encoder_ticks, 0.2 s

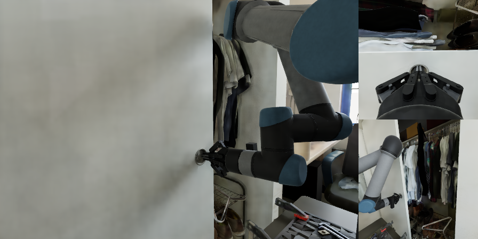R joints -213 -26 144 -110 55 -95, 471 22 192, 99 3 -11, -11 -1 -99, 1. Camera 30 474 405, 80 -59 -12, -60 -80 -3
-374,1752,3689,792,2679,969,1

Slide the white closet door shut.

-436,1752,3688,801,2620,958,0
